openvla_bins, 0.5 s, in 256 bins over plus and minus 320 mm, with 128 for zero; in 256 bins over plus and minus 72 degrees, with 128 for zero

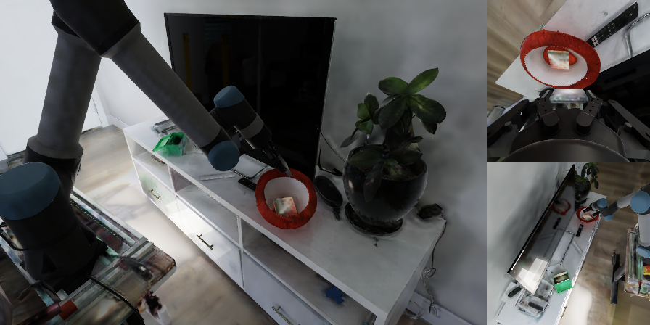R 119 0 901, 58 64 51, -12 -55 83, 74. Camera 882, -5 -85 -53

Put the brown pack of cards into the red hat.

129 132 121 126 129 127 101
